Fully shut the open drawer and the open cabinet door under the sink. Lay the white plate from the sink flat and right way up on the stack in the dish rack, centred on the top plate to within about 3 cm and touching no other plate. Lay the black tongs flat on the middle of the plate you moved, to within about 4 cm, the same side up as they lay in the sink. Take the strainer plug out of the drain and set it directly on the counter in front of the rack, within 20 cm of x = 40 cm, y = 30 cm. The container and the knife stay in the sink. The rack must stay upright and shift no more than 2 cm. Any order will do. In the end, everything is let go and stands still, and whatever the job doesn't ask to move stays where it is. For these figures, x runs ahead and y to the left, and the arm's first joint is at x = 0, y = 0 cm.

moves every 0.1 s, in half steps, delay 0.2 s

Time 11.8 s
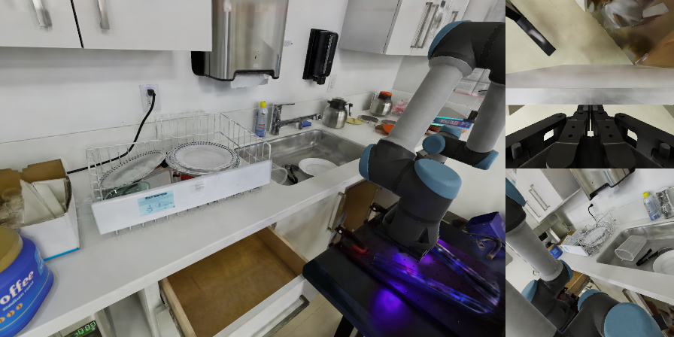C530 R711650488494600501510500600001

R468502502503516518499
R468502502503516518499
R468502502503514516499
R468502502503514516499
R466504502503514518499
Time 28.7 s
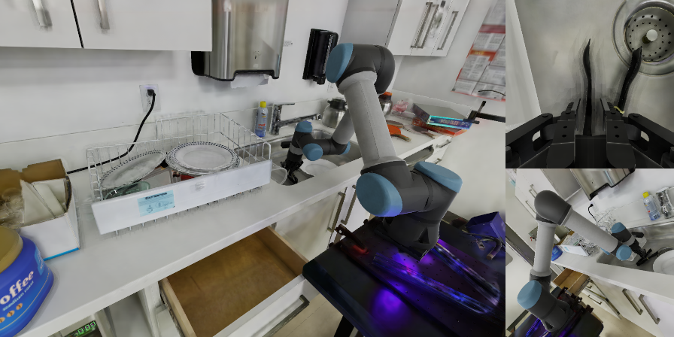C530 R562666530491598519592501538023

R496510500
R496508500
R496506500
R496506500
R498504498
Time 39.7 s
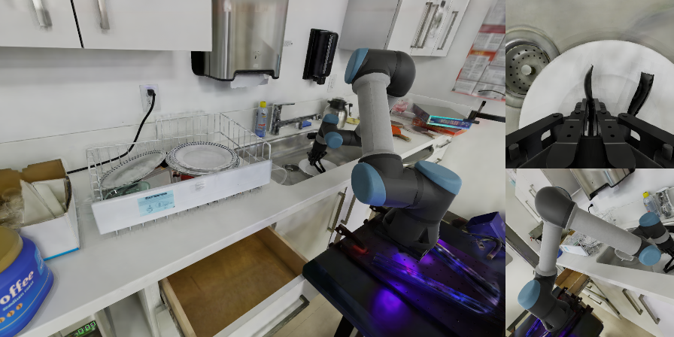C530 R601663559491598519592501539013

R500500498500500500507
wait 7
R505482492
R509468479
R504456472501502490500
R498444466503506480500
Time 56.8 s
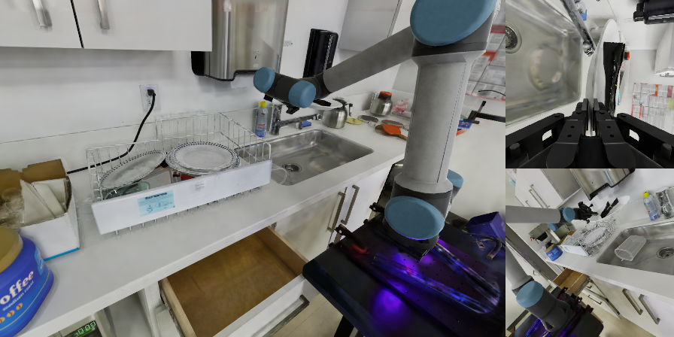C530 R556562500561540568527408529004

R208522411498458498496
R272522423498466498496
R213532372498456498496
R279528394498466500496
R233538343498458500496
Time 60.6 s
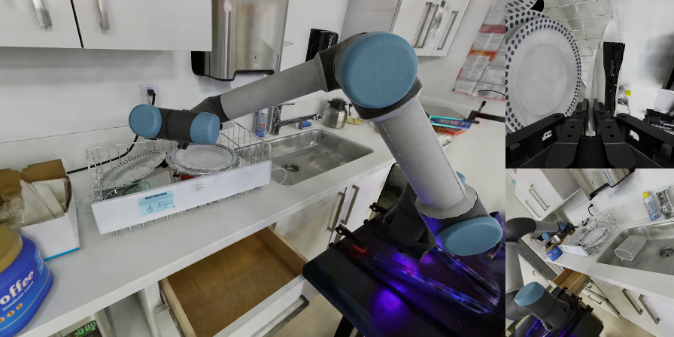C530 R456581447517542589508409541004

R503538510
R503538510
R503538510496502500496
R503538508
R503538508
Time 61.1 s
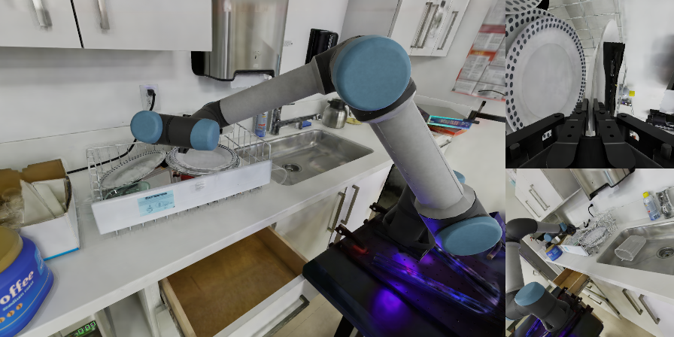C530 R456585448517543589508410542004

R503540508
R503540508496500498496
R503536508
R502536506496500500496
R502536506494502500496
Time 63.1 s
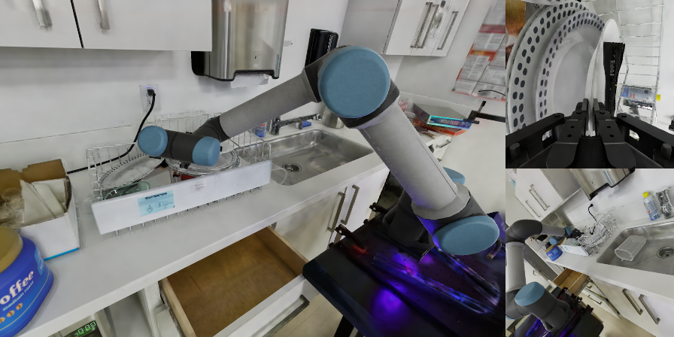C530 R456603450516551584510414550004

R502518500
R502518502
R502514502
R502514502
R504514500
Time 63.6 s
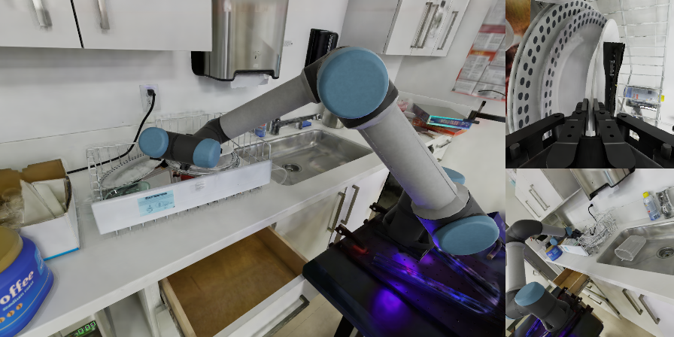C530 R456604450516553584511415551004

R504514500
R504512500
R502512500
R502512500
R502514500
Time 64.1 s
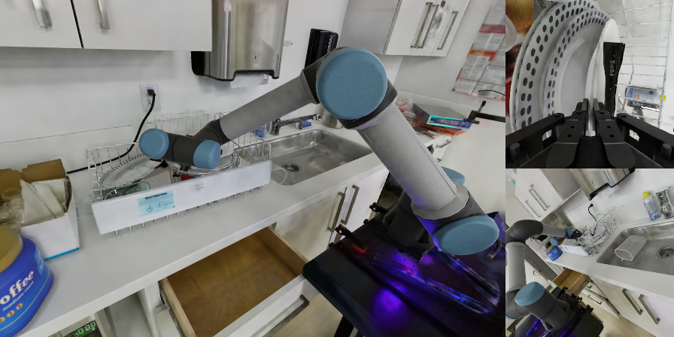C530 R456606450516553583511415552004

R502512500
R502512500
R502512500
R502512500
R502512500
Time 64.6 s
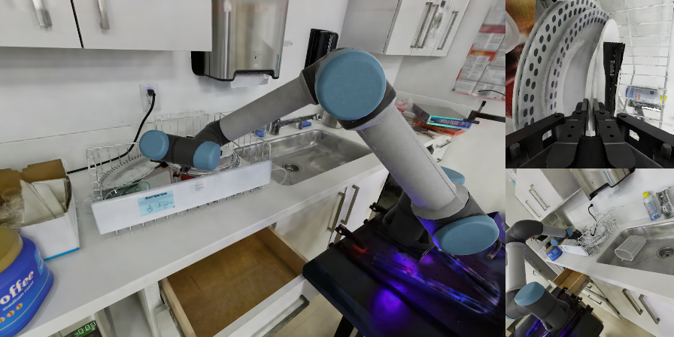C530 R456607450516553583511415552004

R504510500
R504508500
R504508500
R502506500
hold
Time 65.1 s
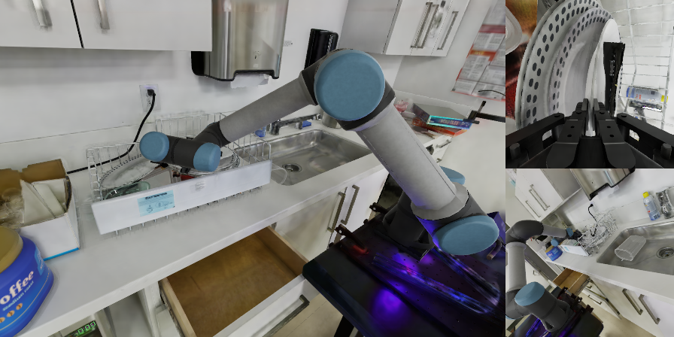C530 R456608450516553583511415552004

hold
hold
hold
hold
R500496502496502500514
R500494502494502500514
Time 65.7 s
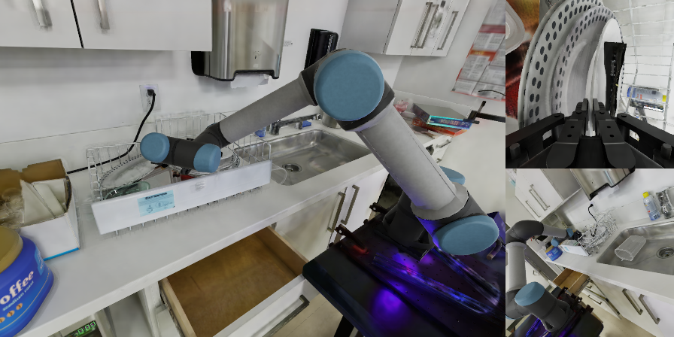C530 R457608450516553583511415552004

R500492500492502501514
R498488500492502501514
R495484492492502503500
R493482484490500503500
R490482477490500505500
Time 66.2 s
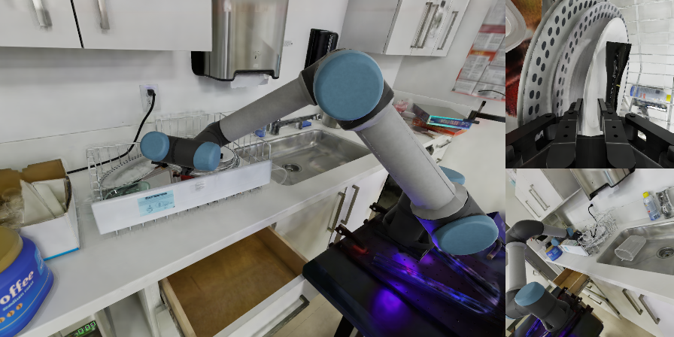C530 R457610450518555581510417554018

R490480473488500505500
R488478467488500505500
R488478465488500505500
R487476461490498505500
R487474459492498505500
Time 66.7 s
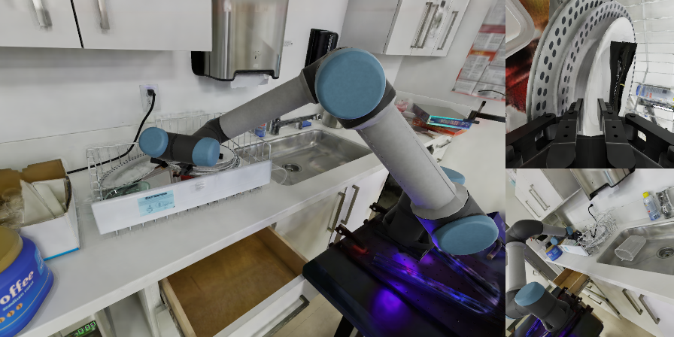C530 R457610448518560578511420559018

R485472457492498507500
R485470455494498506500
R485472461494498506500
R485444447488500507500
R481416431480500507500
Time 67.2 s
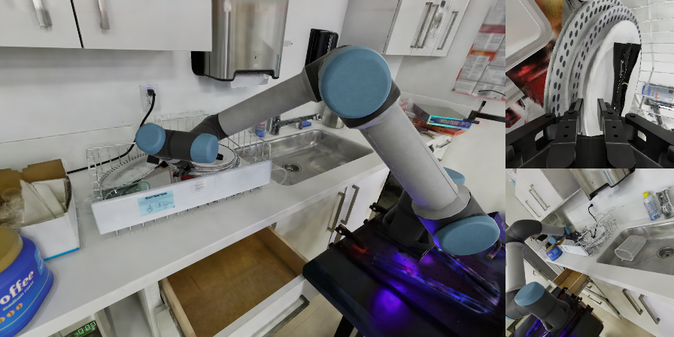C530 R456609443518563576511422562018

R482418441482500507500
R485428453486500507500
R488444471492498507500
R491458483496498504500
R493466488
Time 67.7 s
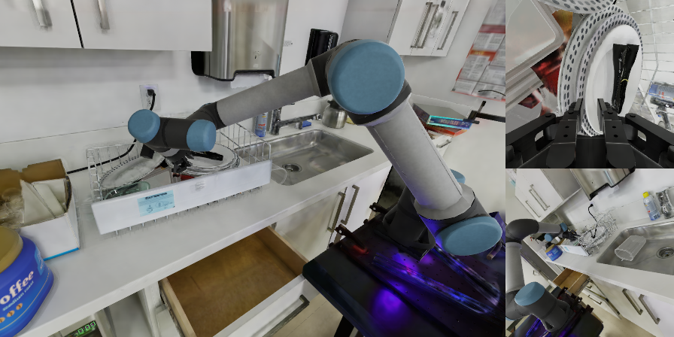C530 R454603436517569571513427568018

R493470492
R496474494
R496482496
R498490498
hold
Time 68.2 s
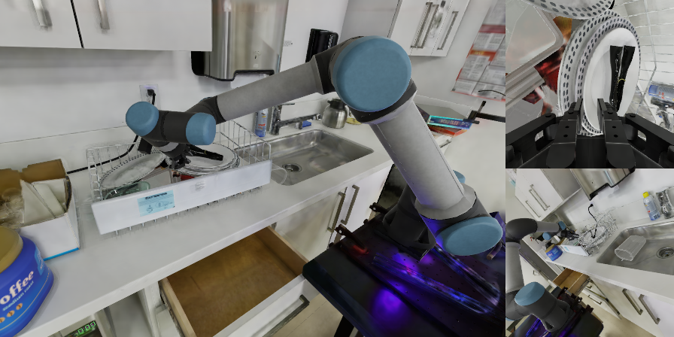C530 R454599434516570570513428569018

hold
R500506502
R500506502
R500506502
R502506502
R502506502
R502506502
R502506502
R502506500
R502506500
R502506500
R502506500
R502506500
R502506500
R500504500
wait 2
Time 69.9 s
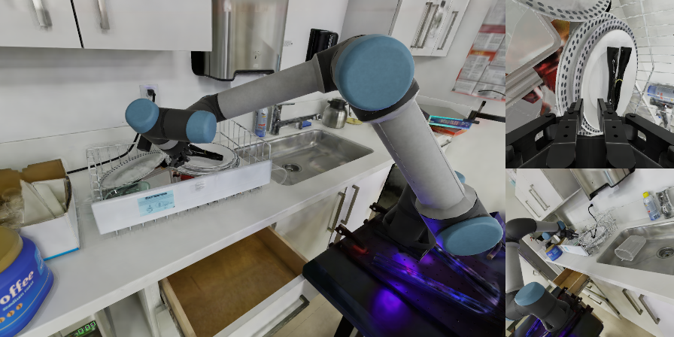C530 R453598434515570570514428568018

hold
hold
hold
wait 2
R511460491499512512512
R527424482495524522512
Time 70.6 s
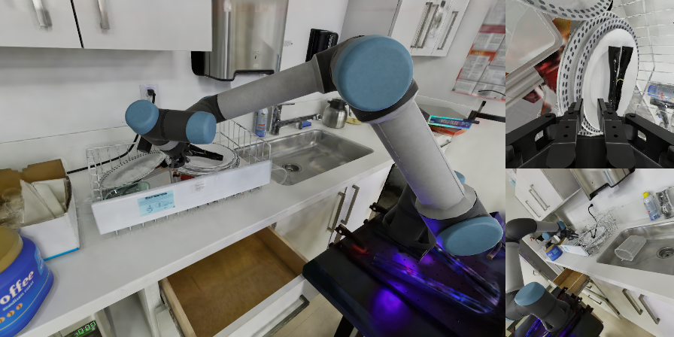C530 R453599434515570570513428568018

R547396481494536530512
R563372482492542539512
R584376495491546541500
R603384507491548543500
R595410516492540537500
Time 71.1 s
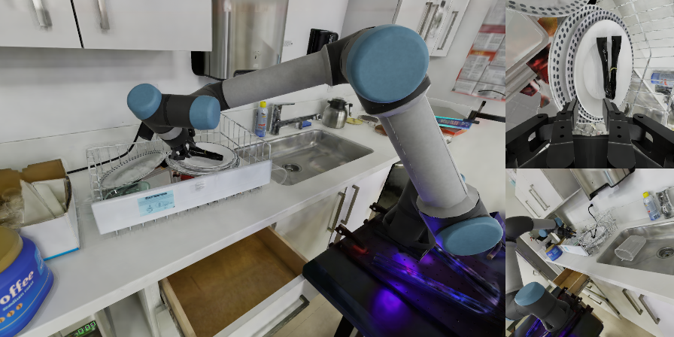C530 R458590432516573566529432567030

R586434520494532528500
R570454522497524522500
R559466520497518518500
R553474521499514516500
R551476521499514514500
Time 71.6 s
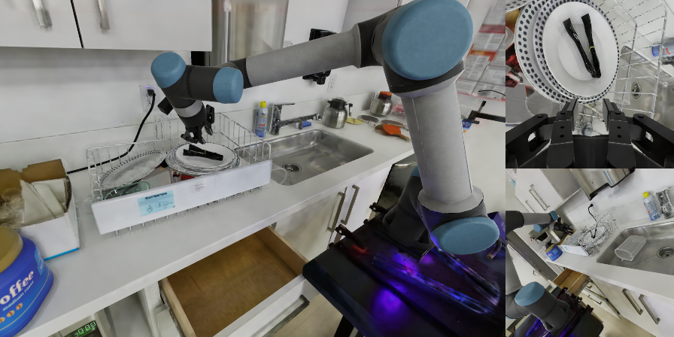C530 R470579435516578560552441562030

R549478521499512514500
R543478517499512512500
R541480517499510512500
R541480517499510512500
R543482519499510512500
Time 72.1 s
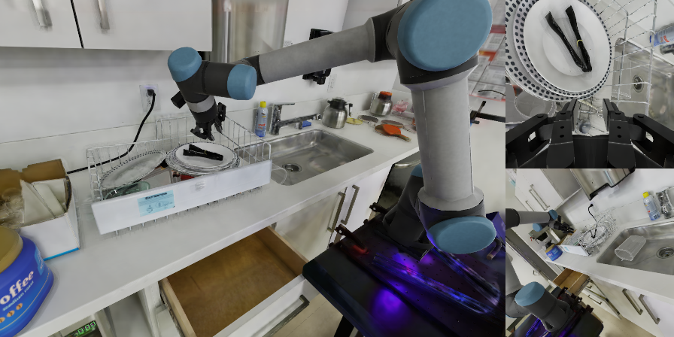C530 R477577438516580558560445558030

R545482519497512512500
R547482521497512512500
R547482521497512512500
R549482521499512512500
R543482519499510512500
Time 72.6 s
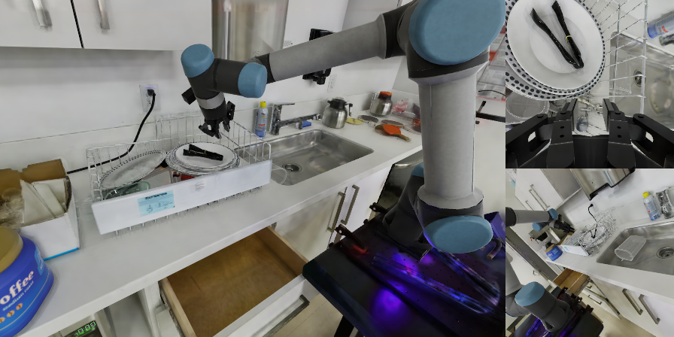C530 R483577441515581556566449555030

R543482519499510512500
R543484519499510512500
R545484519499512512500
R547484521499512512500
R547484521499512512500
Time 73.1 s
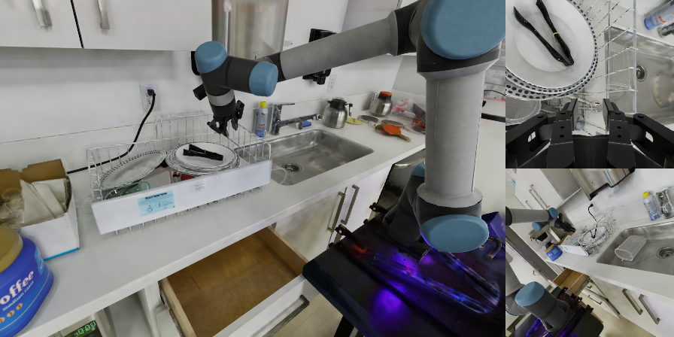C530 R489576444514583555572453552030

R547482521499512512500
R547482521499512512500
R543484517499510512500
R543484517499510512500
R545484519499510512500
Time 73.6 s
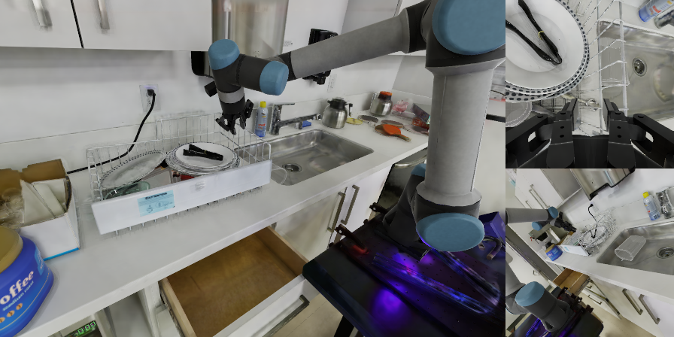C530 R495575447513584553577458548030

R545484519499512512500
R547484521499512512500
R547484521499512512500
R547484521499512512500
R547484521499512512500
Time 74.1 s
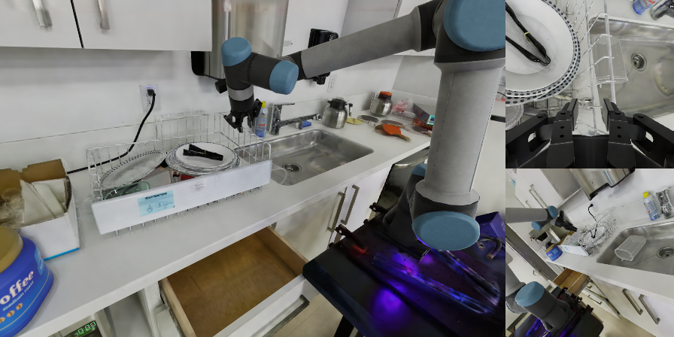C530 R502574451512585551582462544030

R543486517499510510500
R543486517499510512500
R545486517499510512500
R545484519499512512500
R547484519499512512500
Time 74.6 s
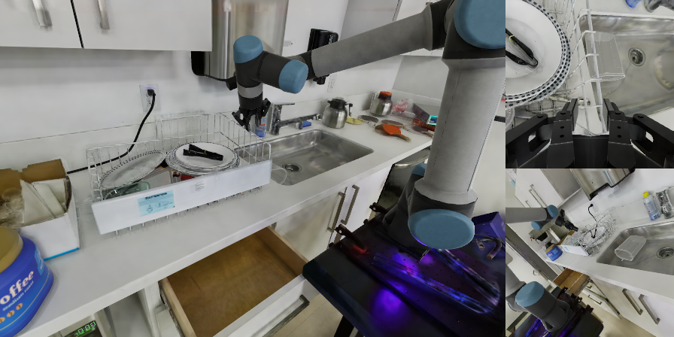C530 R508574454511586550586467539030

R547484521499512512500
R547486521499512512500
R547486521499512512500
R543486517501510510500
R543486517501510512500
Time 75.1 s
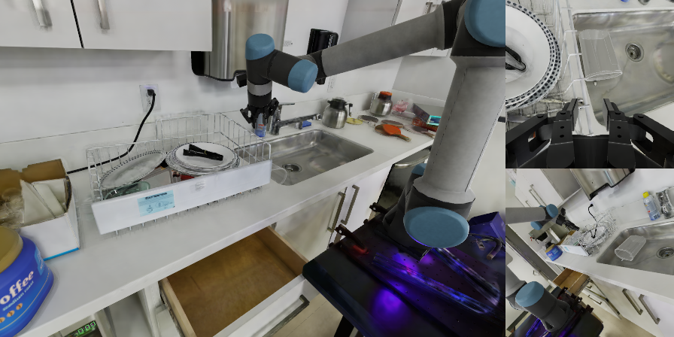C530 R514573457509587548590472534030

R543486517501510512500
R545486519499510512500
R547486519499512512500
R547486519499512512500
R547486519499512512500
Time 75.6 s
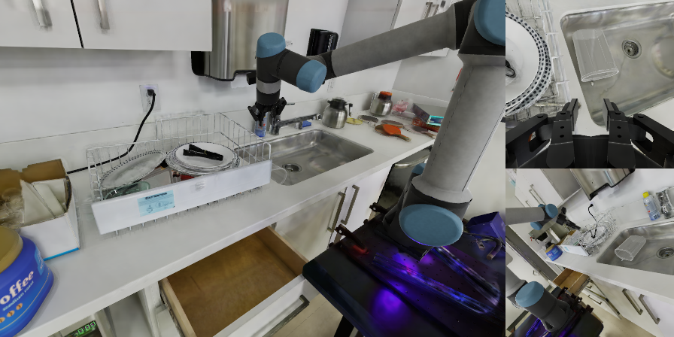C530 R520572460507588547593476529030

R547486519499512512500
R543486517499510510500
R543488517499510510500
R543488517499510510500
R545488517501512512500
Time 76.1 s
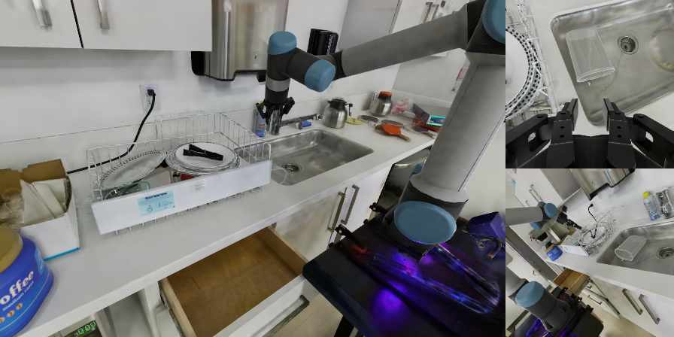C530 R527572464506589545595482524030

R545488519501512512500
R547486519501512512500
R547486519499512512500
R545486519499512512500
R543488517499510512500
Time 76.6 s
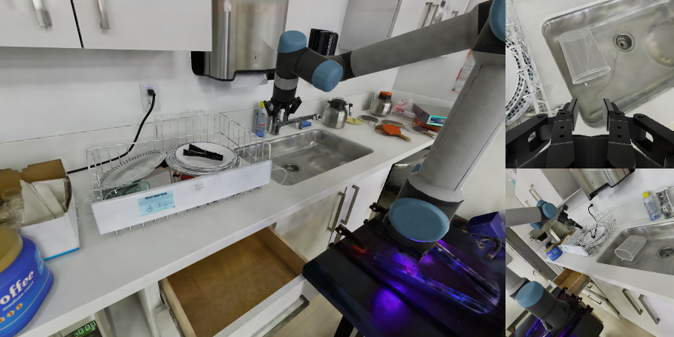C530 R533571467504590544597487518030

R539488515501510510500
R537488514501508510500
R535488512501508508500
R533490512501508508500
R531490510501506508500
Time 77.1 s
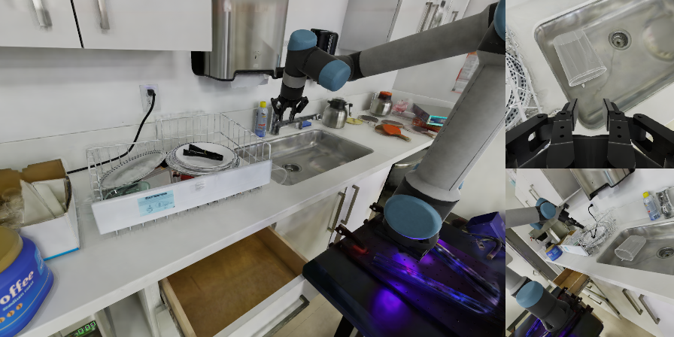C530 R539570470502590543599492513030

R527490508501506508500
R525490508500506506500
R522490507500504506500
R520490505500504506500
R518490505500504506500
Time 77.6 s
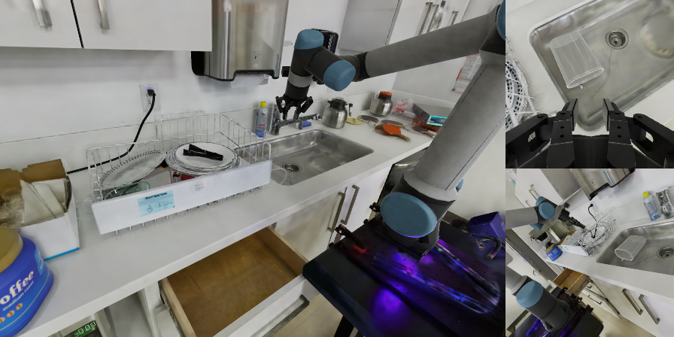C530 R543570472501591542599495509030

R518492503500504504500
R516492503
R514492503502502504500
R514492501
R512492501502502504500
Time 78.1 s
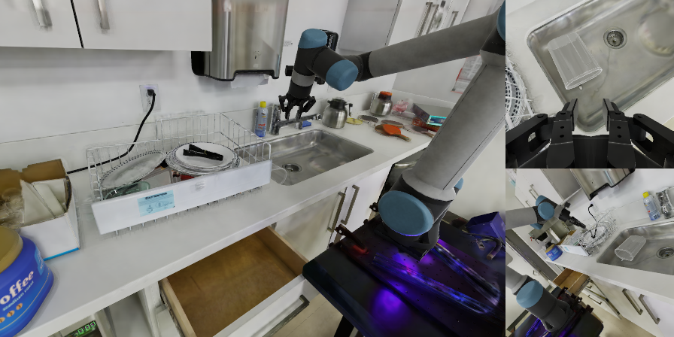C530 R545570474500591542600497507030

R512492499
R512492499
R510492499500502504500
R510492499
R510492499
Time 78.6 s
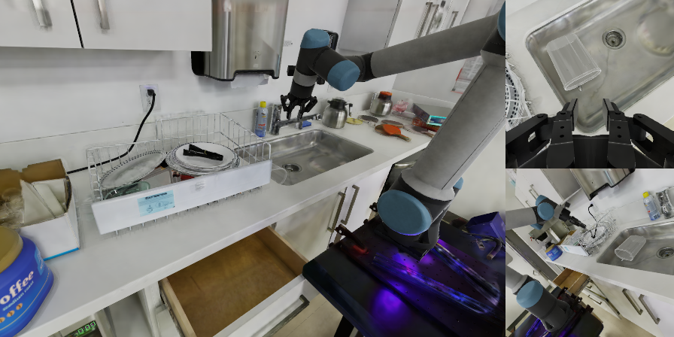C530 R546569474499591542600498506030

R510492499
R512492499500502502500
R512492499
R512492499502502504500
R510492499
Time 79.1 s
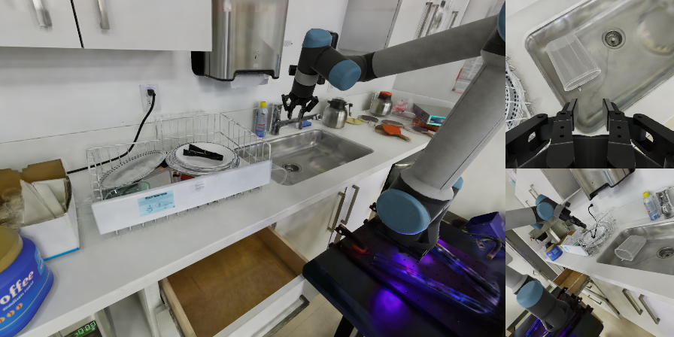C530 R547569475499591541600499505030

R508494497
R506494498
R504494496
R504494496
R502494496
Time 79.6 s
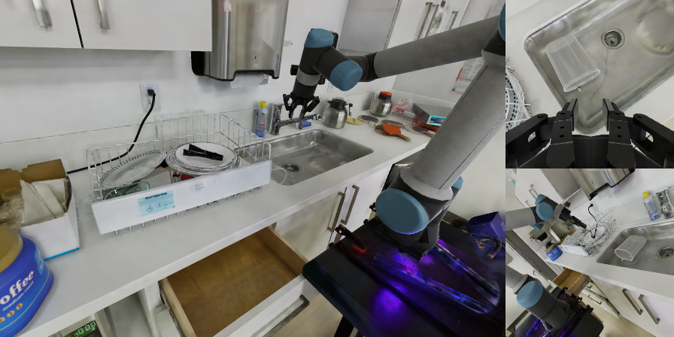C530 R548569475498591542600500505030

R502496498
hold
hold
hold
hold
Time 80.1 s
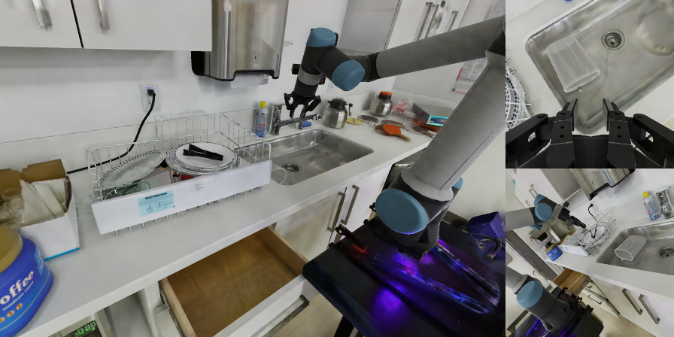C530 R549568475498590543600501505030

hold
R497506510498502498500
R492518537498506498500
R487538577498510498500
R482568625498516500500
R481602674496522500500
R488640715496526500500
R492622679496522500500
R505654698496524500500
